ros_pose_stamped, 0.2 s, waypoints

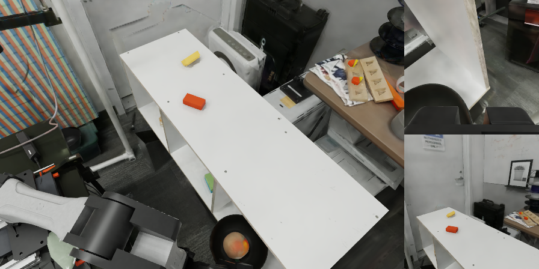R 365 -358 112, 69 -43 -58, -64 -74 -22, 4. Camera 247 -348 897, 30 47 -83, 85 -53 0
pose: {position: {x: 0.3646, y: -0.3577, z: 0.1123}, orientation: {x: 0.815, y: -0.354, z: 0.455, w: 0.065}}
gripper: {position: 0.0043}

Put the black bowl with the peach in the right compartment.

pose: {position: {x: 0.3989, y: -0.3470, z: 0.0981}, orientation: {x: 0.800, y: -0.371, z: 0.465, w: 0.071}}
gripper: {position: 0.0000}
